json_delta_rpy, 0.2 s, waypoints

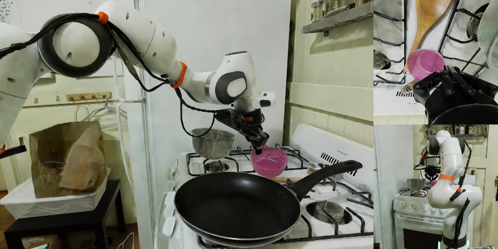R 781 86 68, 31 5 -95, 8 99 7, 4. Camera 245 -503 336, 40 89 -21, 91 -42 -4

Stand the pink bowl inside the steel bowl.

{"arm": {"position": {"x": -1.5, "y": 0.8, "z": 13.5}, "rotation": {"roll": 0.1, "pitch": 0.1, "yaw": 0.0}, "grip": 0.00}}
